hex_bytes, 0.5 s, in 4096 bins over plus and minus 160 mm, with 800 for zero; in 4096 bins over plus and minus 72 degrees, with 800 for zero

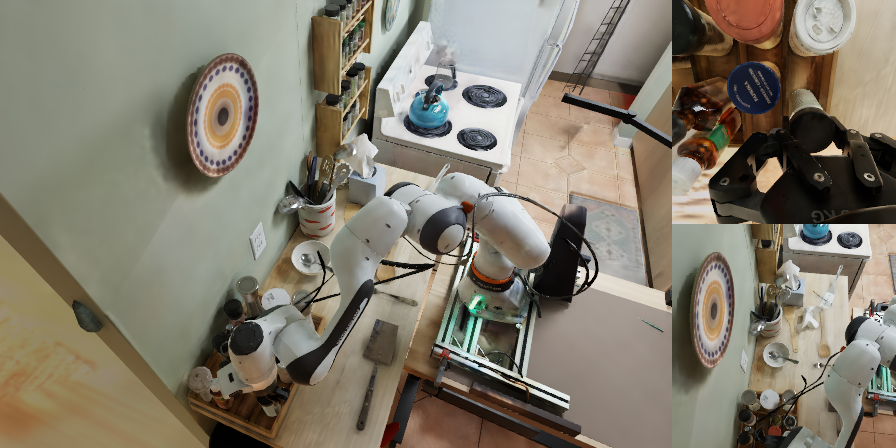R -175 1090 356, 0 100 0, 93 0 -36, 51. Camera 1193, 0 75 66, 100 0 0

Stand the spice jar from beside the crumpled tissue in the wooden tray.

7FE8037FC800800800D03
